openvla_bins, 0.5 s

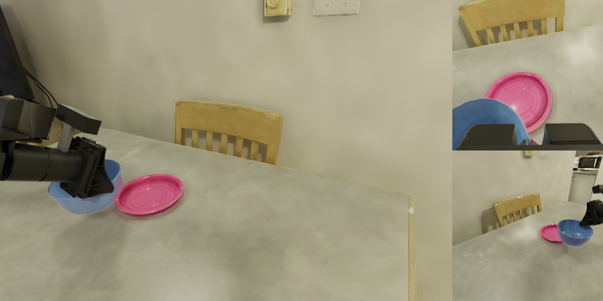R -246 79 570, 47 12 87, 81 34 -48, 4. Camera 423, -6 -89 -45

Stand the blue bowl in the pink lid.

141 123 138 128 135 131 0
